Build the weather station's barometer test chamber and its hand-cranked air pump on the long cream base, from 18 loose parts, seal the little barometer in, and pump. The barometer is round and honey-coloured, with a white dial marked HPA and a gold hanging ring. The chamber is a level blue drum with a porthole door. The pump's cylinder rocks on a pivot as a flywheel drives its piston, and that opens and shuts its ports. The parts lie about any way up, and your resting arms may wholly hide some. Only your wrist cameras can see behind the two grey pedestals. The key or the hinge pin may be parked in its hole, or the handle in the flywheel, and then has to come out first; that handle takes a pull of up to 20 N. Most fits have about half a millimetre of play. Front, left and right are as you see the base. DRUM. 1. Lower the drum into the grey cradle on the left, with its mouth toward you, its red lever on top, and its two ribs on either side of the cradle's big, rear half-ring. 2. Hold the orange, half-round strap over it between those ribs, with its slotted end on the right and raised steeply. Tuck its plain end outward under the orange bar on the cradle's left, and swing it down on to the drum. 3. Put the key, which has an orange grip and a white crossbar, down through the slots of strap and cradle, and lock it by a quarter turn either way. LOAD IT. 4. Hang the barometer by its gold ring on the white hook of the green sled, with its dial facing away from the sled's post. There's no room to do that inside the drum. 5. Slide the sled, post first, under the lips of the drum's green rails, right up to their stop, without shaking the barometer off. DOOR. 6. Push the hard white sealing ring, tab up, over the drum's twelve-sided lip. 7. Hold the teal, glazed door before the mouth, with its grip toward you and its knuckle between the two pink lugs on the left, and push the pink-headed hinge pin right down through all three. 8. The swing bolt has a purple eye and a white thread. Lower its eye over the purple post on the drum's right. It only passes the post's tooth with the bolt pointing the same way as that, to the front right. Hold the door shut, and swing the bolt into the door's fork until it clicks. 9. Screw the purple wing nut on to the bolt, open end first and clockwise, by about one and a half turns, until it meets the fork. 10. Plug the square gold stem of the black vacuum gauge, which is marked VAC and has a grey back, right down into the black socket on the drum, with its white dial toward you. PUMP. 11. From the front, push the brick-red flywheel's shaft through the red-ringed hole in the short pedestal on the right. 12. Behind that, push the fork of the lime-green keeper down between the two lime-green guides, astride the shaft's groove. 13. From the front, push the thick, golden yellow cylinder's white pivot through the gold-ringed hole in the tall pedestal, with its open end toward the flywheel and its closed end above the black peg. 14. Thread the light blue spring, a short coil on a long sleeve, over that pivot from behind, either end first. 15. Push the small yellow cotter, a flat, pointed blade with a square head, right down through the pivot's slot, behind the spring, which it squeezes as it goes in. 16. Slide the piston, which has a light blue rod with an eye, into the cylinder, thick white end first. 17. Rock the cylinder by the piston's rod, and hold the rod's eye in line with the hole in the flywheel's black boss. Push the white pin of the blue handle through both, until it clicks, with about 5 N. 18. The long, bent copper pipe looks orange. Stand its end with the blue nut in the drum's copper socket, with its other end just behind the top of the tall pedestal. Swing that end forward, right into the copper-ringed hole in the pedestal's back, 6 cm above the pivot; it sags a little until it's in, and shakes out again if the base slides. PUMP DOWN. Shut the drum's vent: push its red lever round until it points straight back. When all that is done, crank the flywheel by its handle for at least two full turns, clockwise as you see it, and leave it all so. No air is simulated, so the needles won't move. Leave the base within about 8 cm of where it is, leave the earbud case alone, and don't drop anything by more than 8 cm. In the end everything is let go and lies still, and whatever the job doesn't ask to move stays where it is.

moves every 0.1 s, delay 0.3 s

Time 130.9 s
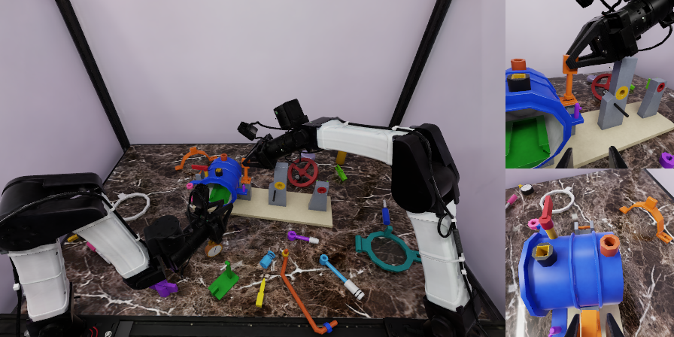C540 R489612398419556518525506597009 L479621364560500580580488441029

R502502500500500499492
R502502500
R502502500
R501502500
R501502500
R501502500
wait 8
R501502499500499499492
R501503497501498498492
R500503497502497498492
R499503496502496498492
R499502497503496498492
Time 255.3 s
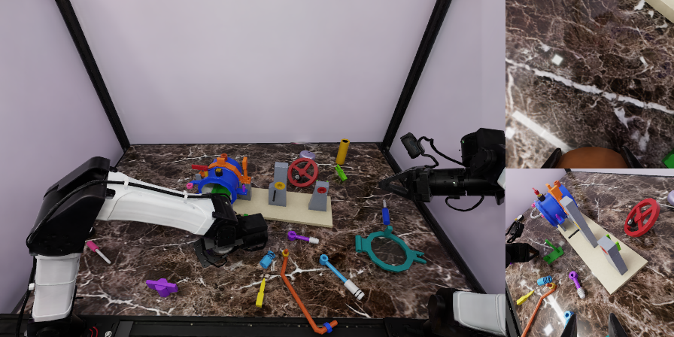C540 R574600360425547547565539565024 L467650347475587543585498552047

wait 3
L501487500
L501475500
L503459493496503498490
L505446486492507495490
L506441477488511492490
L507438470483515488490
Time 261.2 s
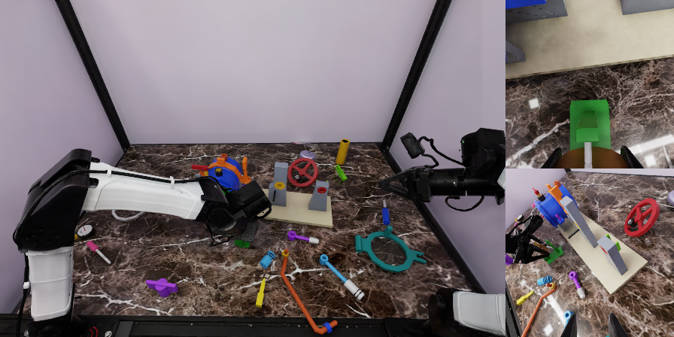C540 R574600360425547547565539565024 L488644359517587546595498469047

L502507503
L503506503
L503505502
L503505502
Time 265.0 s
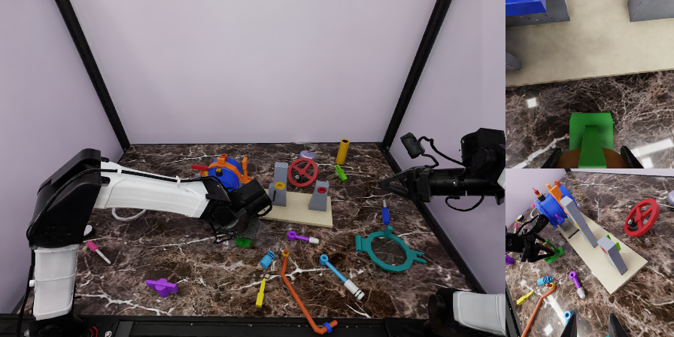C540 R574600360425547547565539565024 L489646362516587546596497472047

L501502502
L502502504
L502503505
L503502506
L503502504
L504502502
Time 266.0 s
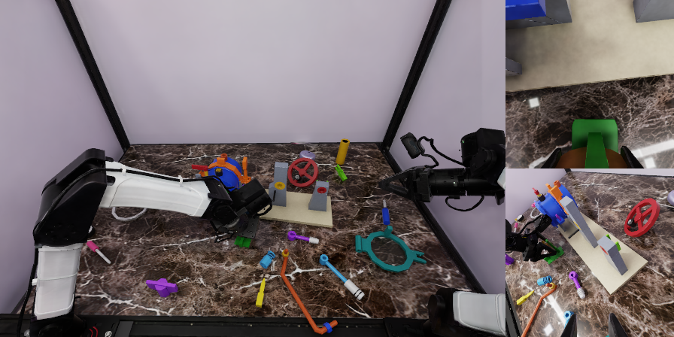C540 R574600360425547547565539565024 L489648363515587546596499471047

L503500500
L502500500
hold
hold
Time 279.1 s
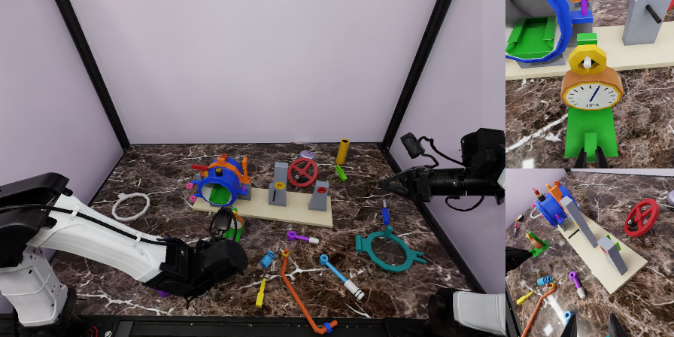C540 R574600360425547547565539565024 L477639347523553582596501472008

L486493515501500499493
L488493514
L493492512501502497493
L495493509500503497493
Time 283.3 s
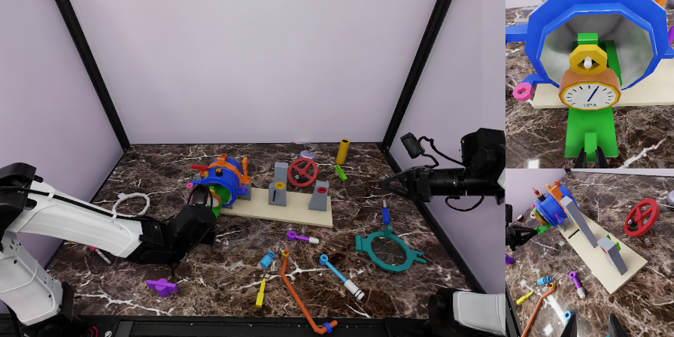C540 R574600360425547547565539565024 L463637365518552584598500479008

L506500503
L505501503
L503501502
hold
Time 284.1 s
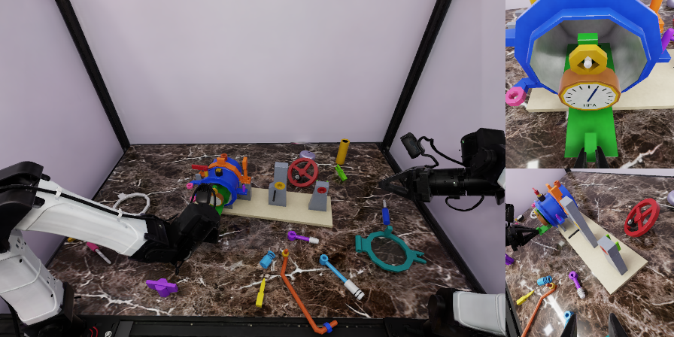C540 R574600360425547547565539565024 L465637366518551584598500479008

L502500503499500499493
L502500504
L501500505
L501500505
L502501505
L502501505
L502501505
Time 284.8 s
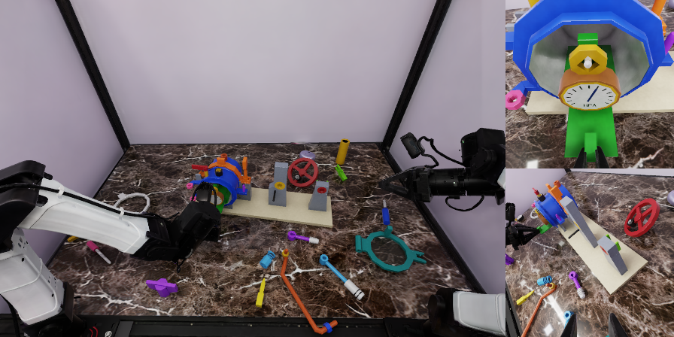C540 R574600360425547547565539565024 L465637368518551584598500480008

L501501506500501500493
L501501506
L501501504
L501501502
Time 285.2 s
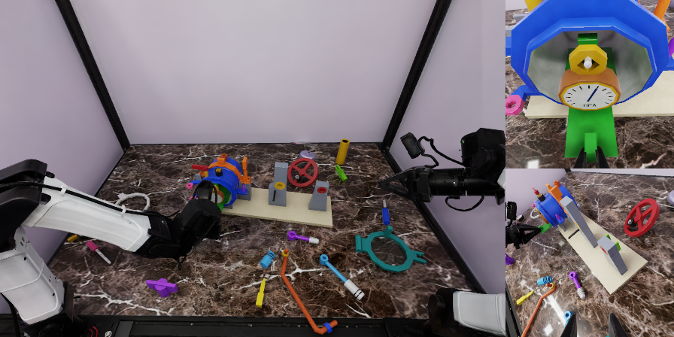C540 R574600360425547547565539565024 L466637369518552584598500480008

hold
hold
hold
hold
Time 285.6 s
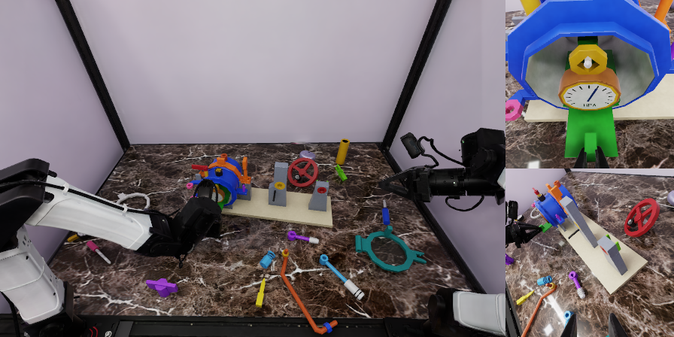C540 R574600360425547547565539565024 L466637370518551584598501479008

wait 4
L502501502
L504501505500501499493
L504500508
L504500509
L504500509
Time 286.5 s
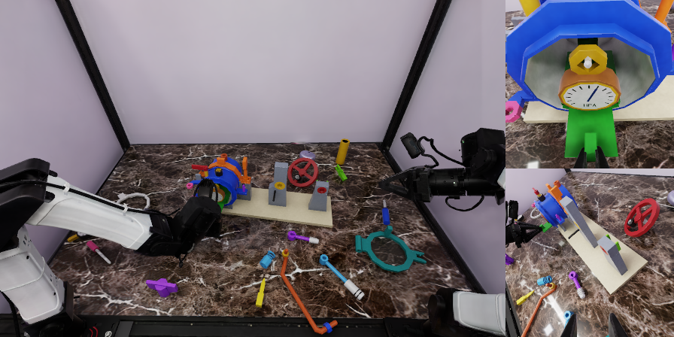C540 R574600360425547547565539565024 L466637371518551584598500479008

L504500509
L504500509
L504500509
L503500509
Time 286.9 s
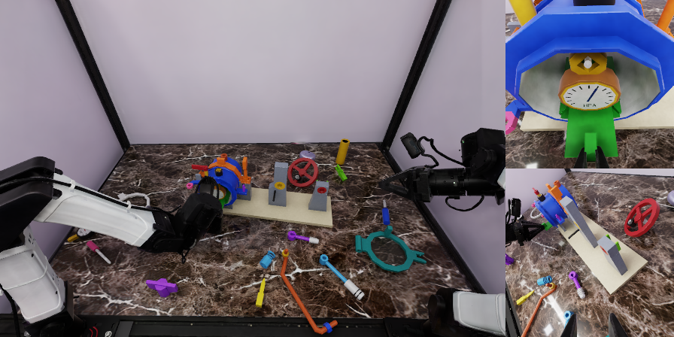C540 R574600360425547547565539565024 L467637374518551584598500479008

L503501509
L503501509
L504501509
L504501509
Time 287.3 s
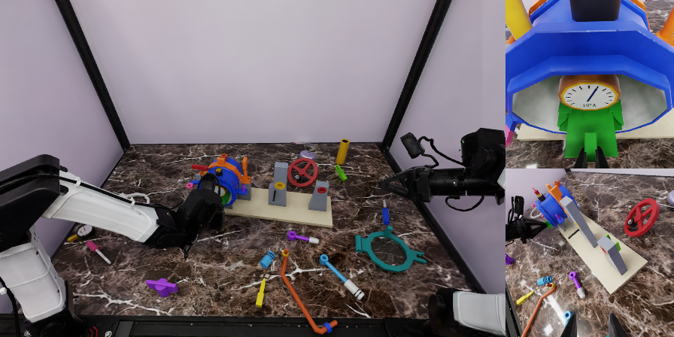C540 R574600360425547547565539565024 L467637377518551584598499479008

L504501510
L503501510
L502500509500501501493
L501500507
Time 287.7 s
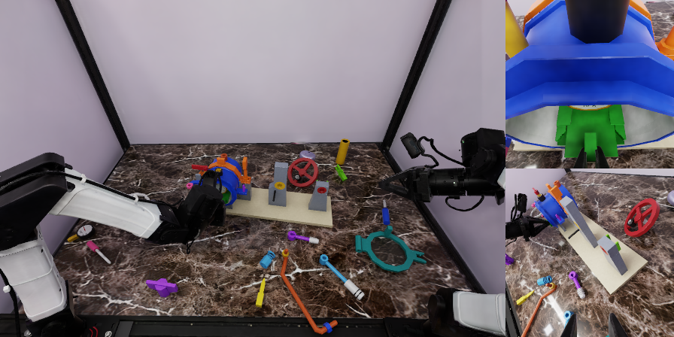C540 R574600360425547547565539565024 L468637380518551584598499479008

L501499505
L501498505501500499493
L501497504
L501496505
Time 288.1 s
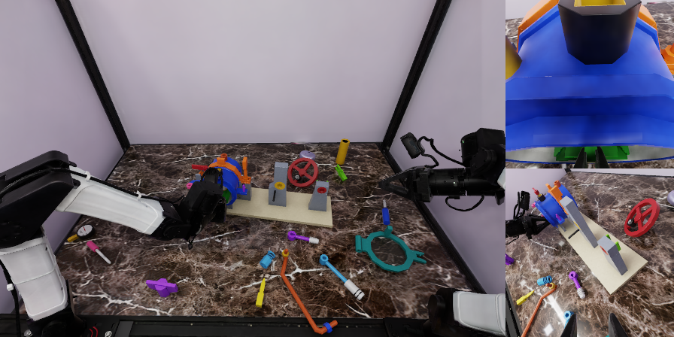C540 R574600360425547547565539565024 L468637383518551584598500479008

L501496505
L501496505
L501496505
L501496505
L501496505
L501496505
L501496504
L501496505
L501496504
L501496504
L501496505
L501496505
L501496504
L501498504
L500499503500499499493
L501499501500500500493
L502500500
L502500500500500500526
L501500500500500500526
L501500500500500500522
L500501497
L501500496
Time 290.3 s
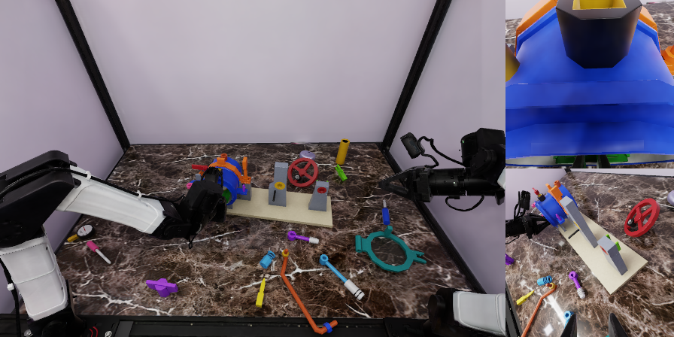C540 R574600360425547547565539565024 L468637384518551584598500479032

L501501496
L498500488500500501500
L494499481500499502500
L491498475
L488497469499498503500
L487496475499497502500
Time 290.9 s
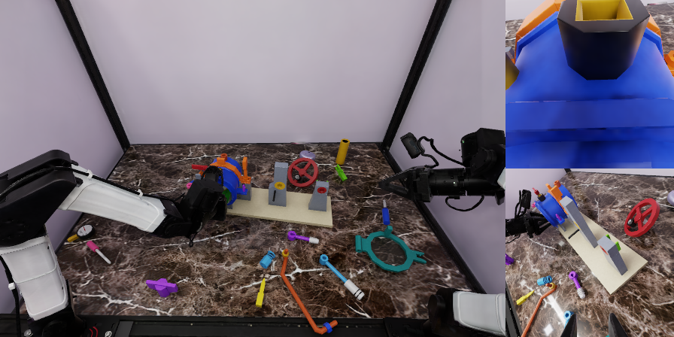C540 R574600360425547547565539565024 L468637383519551584598500478032

L487494478500497501500
L486496480500496500500
L486499479500497501500
L488499482
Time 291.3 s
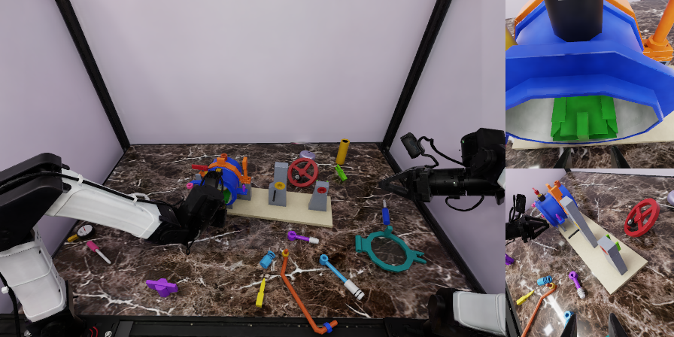C540 R574600360425547547565539565024 L469635378520551584597501477032

L488498485500497500500
L488498486500497500500
L488498484500497500500
L489497484
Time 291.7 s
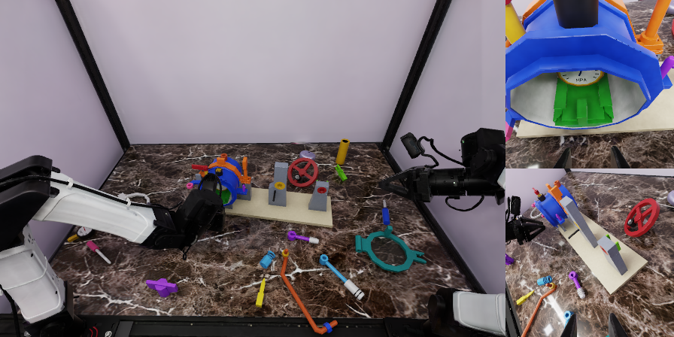C540 R574600360425547547565539565024 L468635374520551583597500476032

L489497484
L488499487500497501500
L487500489500497501500
L486501491500497501500
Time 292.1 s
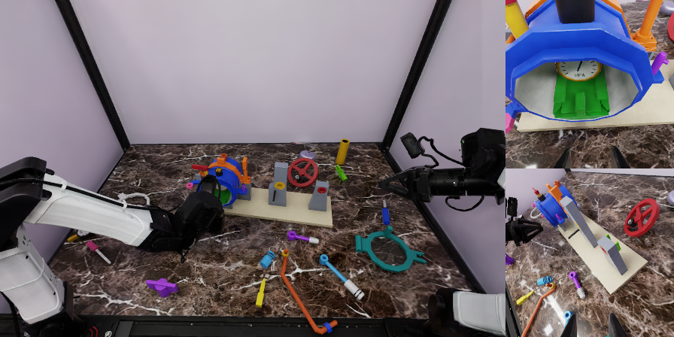C540 R574600360425547547565539565024 L469634371521551583597499476032

L487501492500497501500
L488500493500497501500
L489500493500497501500
L490500494500497501500
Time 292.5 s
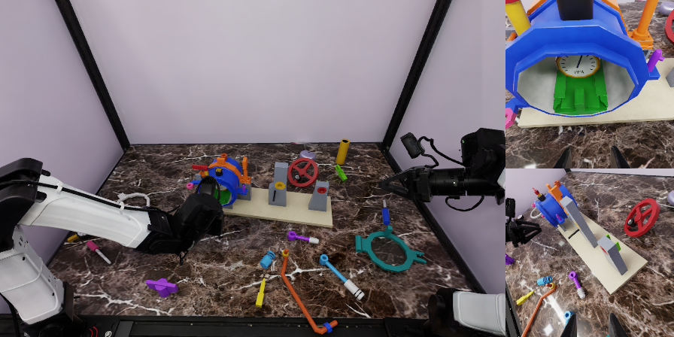C540 R574600360425547547565539565024 L468634370521551583597499476032

L493500496
L496502499
L498502500
hold
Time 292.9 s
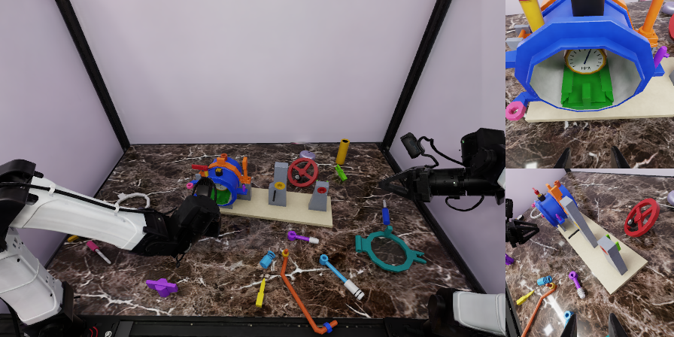C540 R574600360425547547565539565024 L466633368519551584598499478032

hold
hold
L491485508497498502500
L482469517495495503500
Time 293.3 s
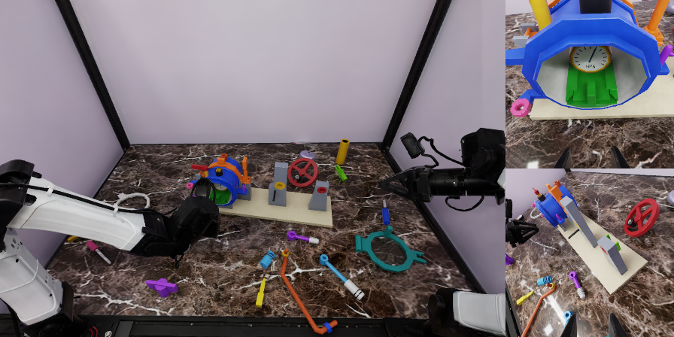C540 R574600360425547547565539565024 L465634368518551584598500479032

L471451521492493503500
L467437525491491500500
L456445520486491501500
L448461513482491503500
L446485510478490505500
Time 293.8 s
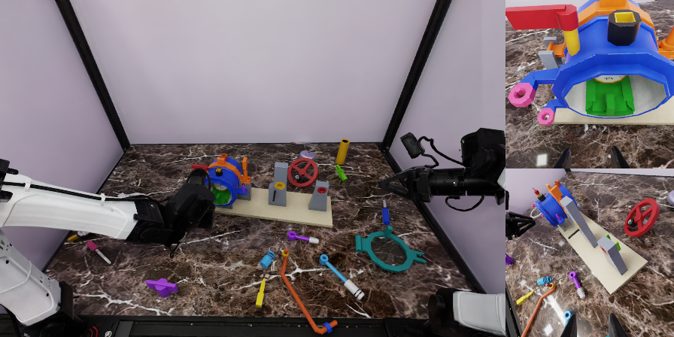C540 R574600360425547547565539565024 L458622374511554584599501486032

L449501508477490504500
L460508505479492502500
L464514507480492499513
L467518510480491498513
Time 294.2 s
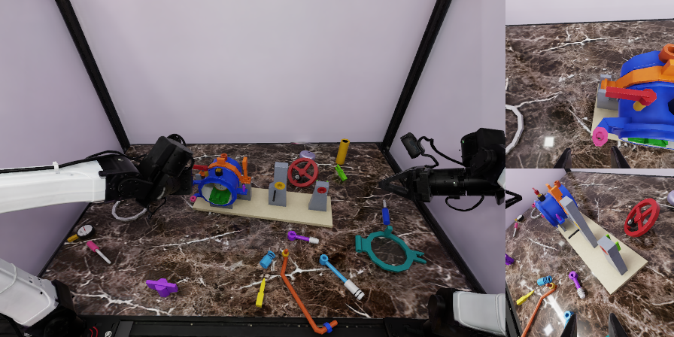C540 R574600360425547547565539565024 L440611380496566575600504502032

L474518511482492497509
L474522512483491495500
L475524512483491494500
L477521512485491493500
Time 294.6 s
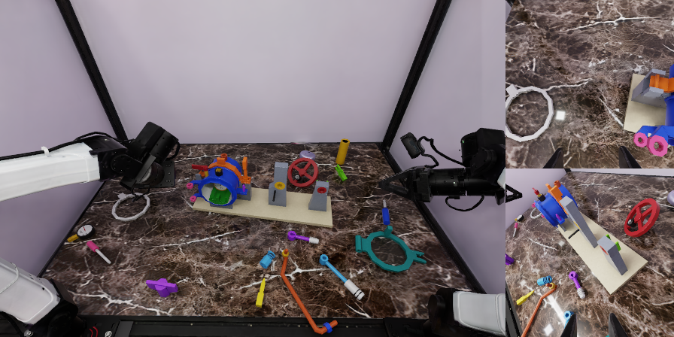C540 R574600360425547547565539565024 L428615383487577562599506513045

L475522514485490492500
L475523513485489491500
L478521512487490491500
L476522512487489491500
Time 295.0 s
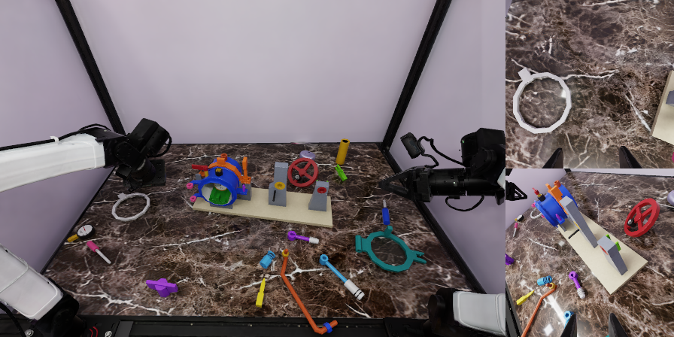C540 R574600360425547547565539565024 L419621385483584551597506522045

L475523511486488490500
L478518510488489490500
L475519511488488489500
L474520510487487488500
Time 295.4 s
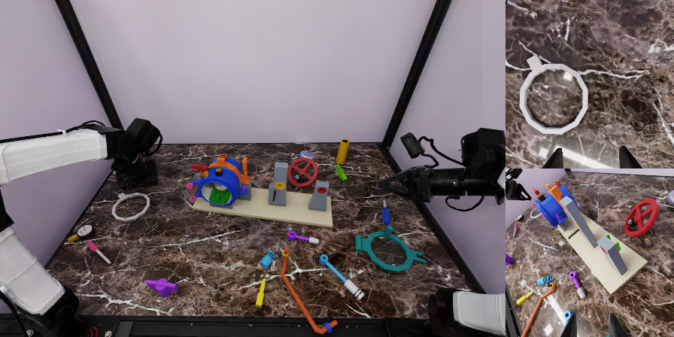C540 R574600360425547547565539565024 L408628388481591536593506536045

L479516510489489488500
L476518512489488488500
L474518511488487487500
L479514511490489488500
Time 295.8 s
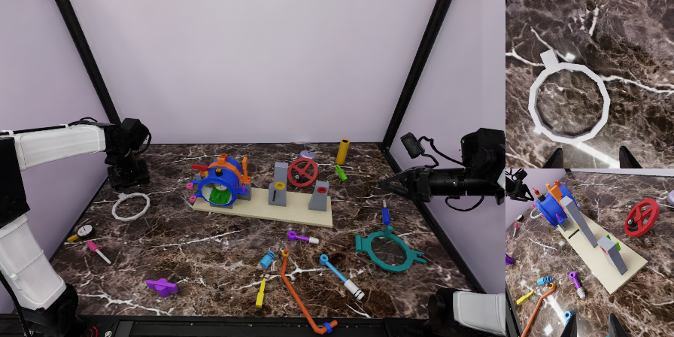C540 R574600360425547547565539565024 L400633391482595525588504547045

L476515514490488487500
L479514512490489487500
L480512515491489487500
L484511511493491489500
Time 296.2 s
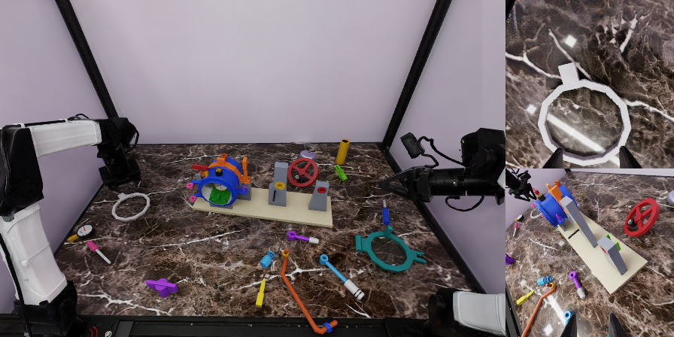C540 R574600360425547547565539565024 L390638395487598513581503558045

L488510506493492490500
L491508504494494490500
L492507506495494491500
L491508505495494491500
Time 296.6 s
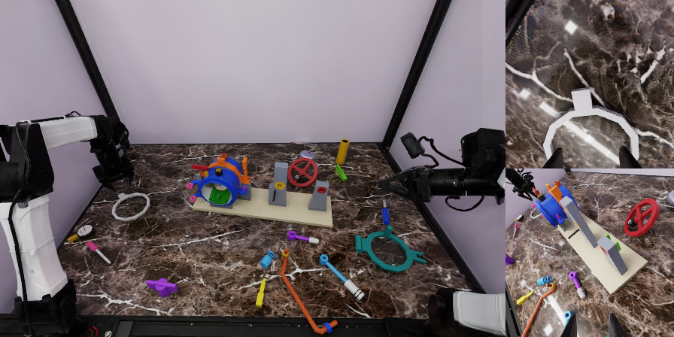C540 R574600360425547547565539565024 L384640398491599507576502565045

L492507503495495492500
L494507504496496492500
L494506504496496493500
L494506504496496493500
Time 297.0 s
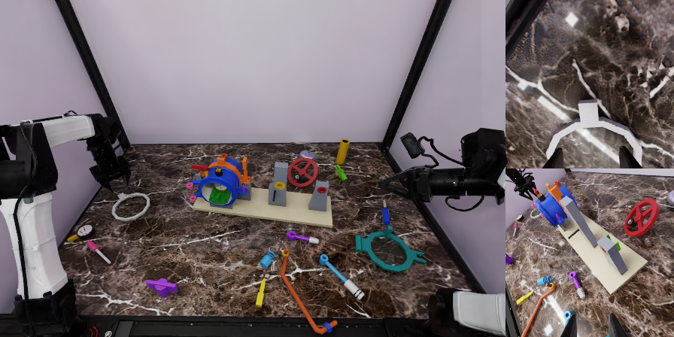C540 R574600360425547547565539565024 L381642400495600504573501569045

L495506503497496493500
L497506501497496493500
L499505500497497494500
L501504501498498494500
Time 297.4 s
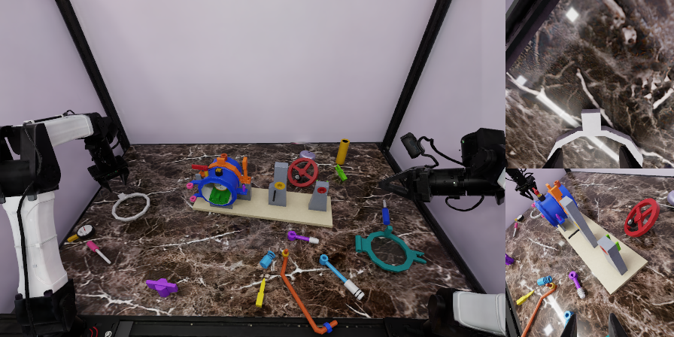C540 R574600360425547547565539565024 L379643402496600502571501571045

L501504501498498494500
L501503501498498495500
L501503501498498495500
L500503501499499496500
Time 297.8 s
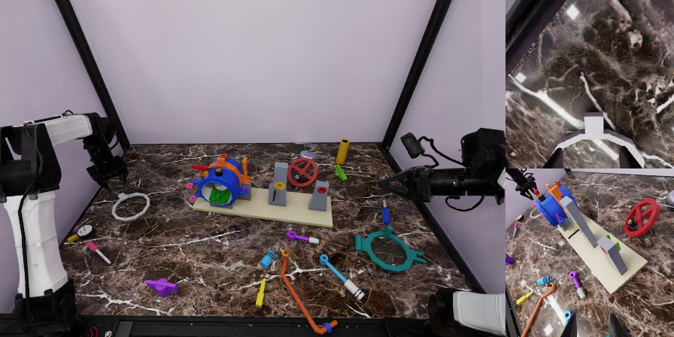C540 R574600360425547547565539565024 L378643402497600501570501571045

L501503499499499497500
hold
hold
hold
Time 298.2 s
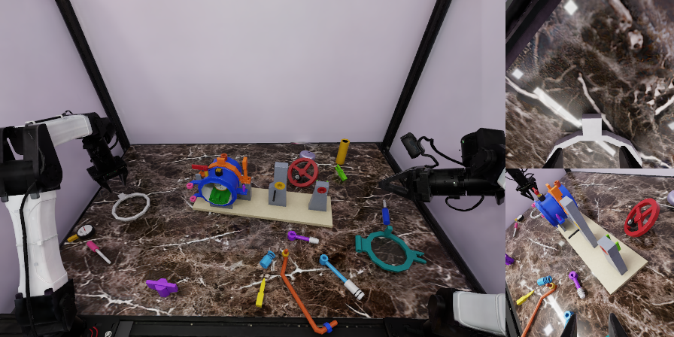C540 R574600360425547547565539565024 L378644402501600500569500572045

hold
hold
L499504503502500500500
L500508506
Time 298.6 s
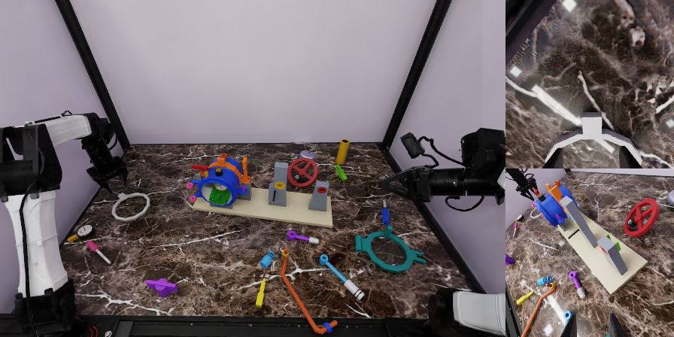C540 R574600360425547547565539565024 L379644402502600500569499572045

L500511506503500500500
L499515505
L499517504
L500519501
L500517501
L500516499
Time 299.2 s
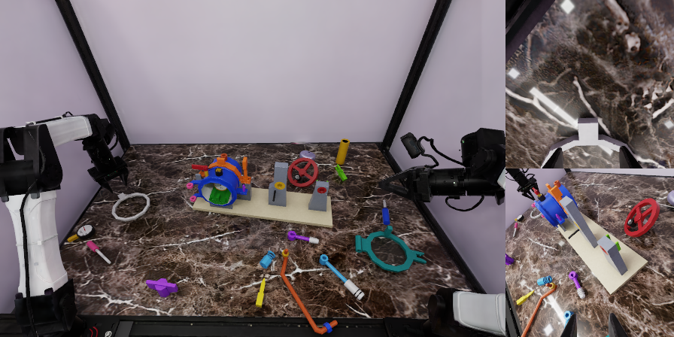C540 R574600360425547547565539565024 L379645403502600502569498572046

L500515498500500500500
L500516496
L500513497
L500513497499500500500
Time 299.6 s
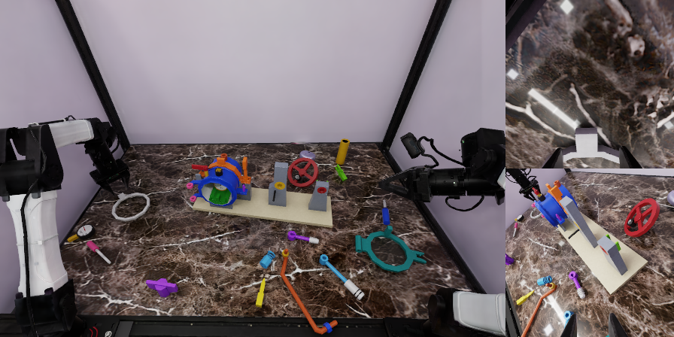C540 R574600360425547547565539565024 L379649403502600502569497572046

L500513498
L500513497
L500511497
L500509497
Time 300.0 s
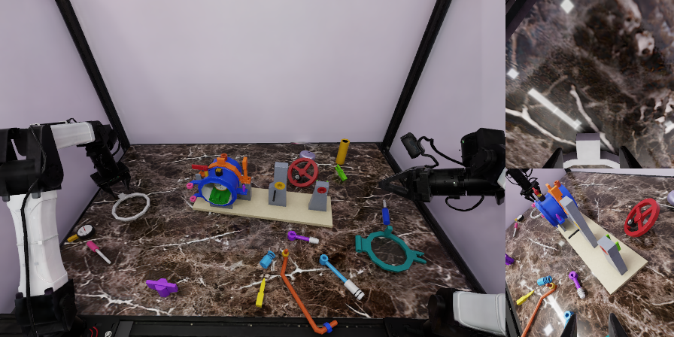C540 R574600360425547547565539565024 L379650403502600501569498572046

L500508498
L500507498
L500508498
L500506498
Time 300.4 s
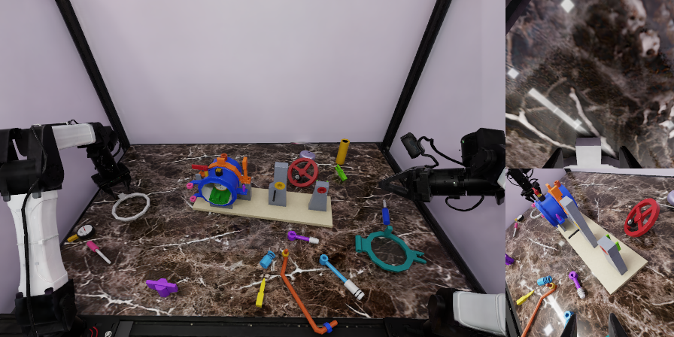C540 R574600360425547547565539565024 L379651403502600501569498572046

L500504499
hold
hold
hold
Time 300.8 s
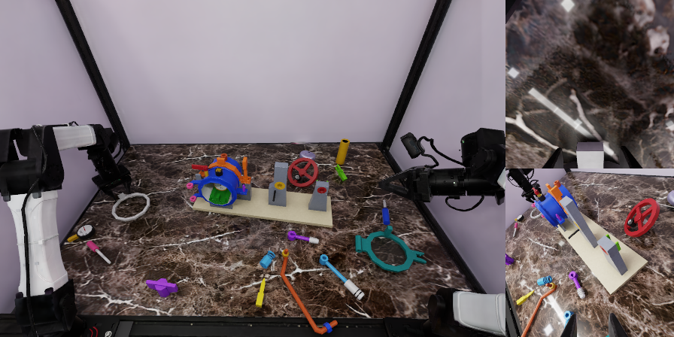C540 R574600360425547547565539565024 L379653402502600501569498572046

L500500500500500500460
L500500500500500500460
L500500499499500500470
L499500499499500500482
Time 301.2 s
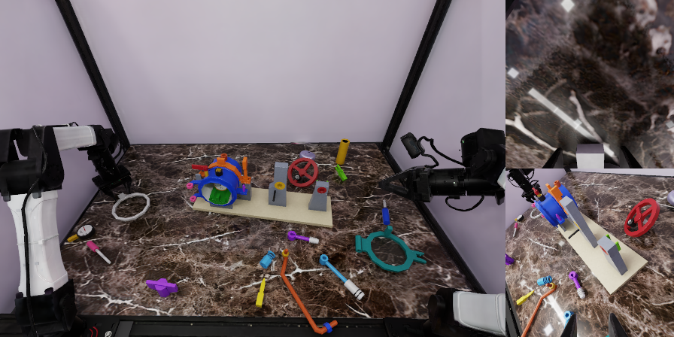C540 R574600360425547547565539565024 L379653402502600501569498572025

L499500499499500500482
L499500499499500500482
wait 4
L500488500
L500476500
L503462489500501500490
L506450479502501501490
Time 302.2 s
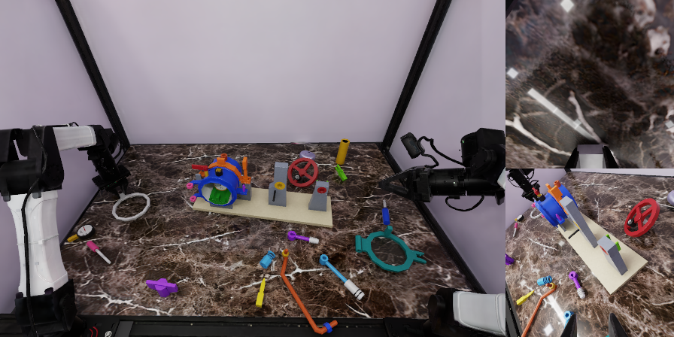C540 R574600360425547547565539565024 L379653402502600501569498572019

L515446471506506504490
L523440468511511507490
L530444480516516510490
L533452494518520513490
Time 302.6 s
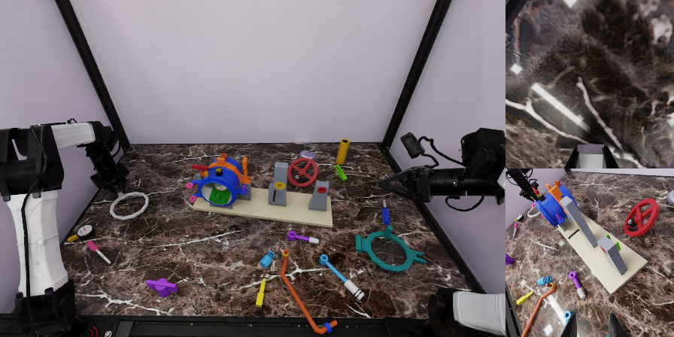C540 R574600360425547547565539565024 L380645396502600498569500572019

L533462508520522514490
L529468514520521514490
L527466516522520514490
L528460518524520514490
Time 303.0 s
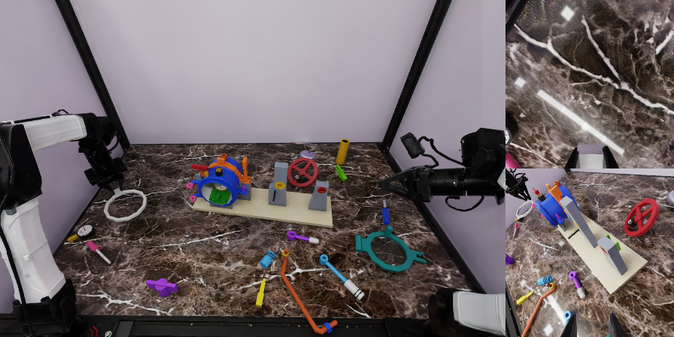C540 R574600360425547547565539565024 L389634391496600508579498562019

L531455518525520514490
L533453518526520514490
L534452516527519513490
L534452514527518513490
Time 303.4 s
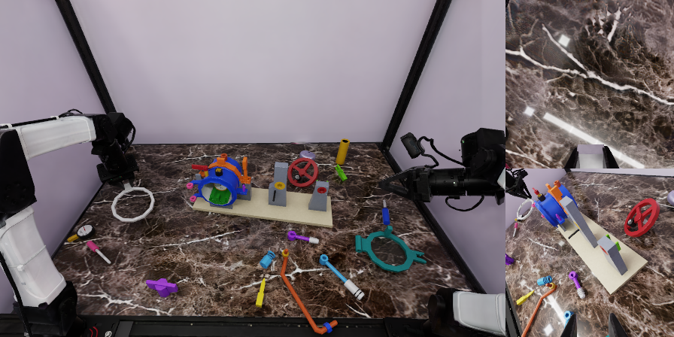C540 R574600360425547547565539565024 L398629393489597523589499546019

L535449512528517512490
L536445511529517511490
L537442507530516510490
L538440505531516509490
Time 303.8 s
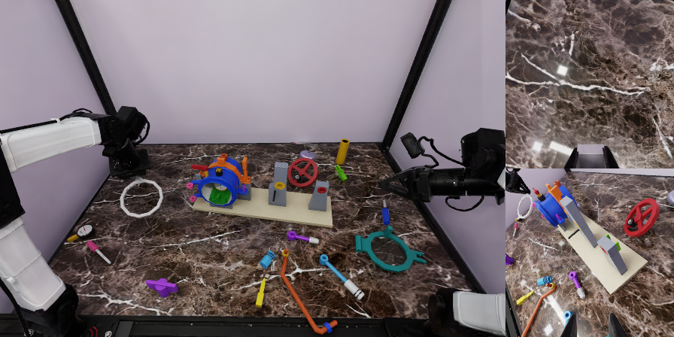C540 R574600360425547547565539565024 L409621394487590542596501528019

L539437501532515508490
L540435498532514506490
L540434494533513505490
L540433491533512503490
